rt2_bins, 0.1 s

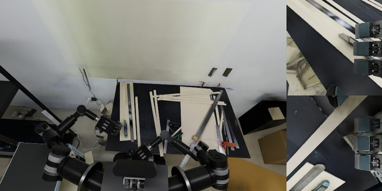R 163 0 23, 47 9 -88, 10 -99 -5, 39, tips -111 -64 132, -106 -109 131, -83 -128 131, -59 -146 124. L 359 258 86, 49 7 -87, 16 -99 2, 43, tips -110 65 132, -108 113 133, -85 132 132, -62 152 125. Camera -87 -24 1340, 54 1 -84, 5 -100 2

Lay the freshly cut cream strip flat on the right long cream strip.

0 129 128 128 128 130 128 169 128 128 128 128 128 128 128 128 128 128 128 128 128 128 128 128 128 128 161 128 128 128 128 128 128 128 128 128 128 128 128
